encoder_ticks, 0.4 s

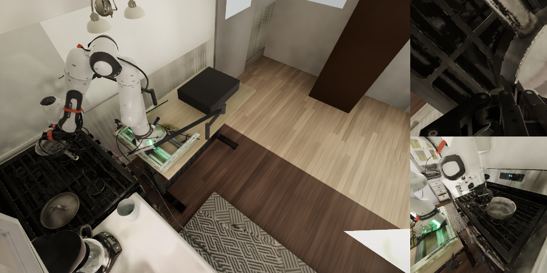R joints -45 -10 7 -158 0 161 96, 349 -276 130, 16 -15 -97, 71 -67 22, 6. Camera 381 838 1116, -48 -38 -79, -63 78 0
1541,1934,2128,247,2049,3878,3141,6

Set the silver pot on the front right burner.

1536,1951,2127,237,2039,3909,3139,44
